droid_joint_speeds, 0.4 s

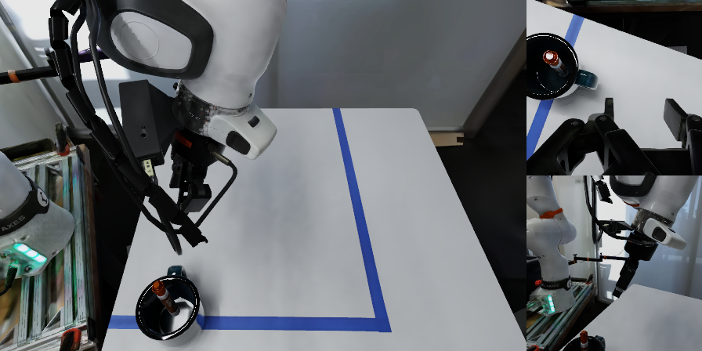R joints -11 -12 -11 -143 -8 109 -14, 304 -152 207, -39 5 -92, 7 100 3, 52. Camera 319 -480 631, 24 58 -78, 93 -37 0

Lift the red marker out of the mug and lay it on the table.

[-0.09, 0.24, -0.09, 0.14, -0.13, -0.02, -0.13, 0.41]
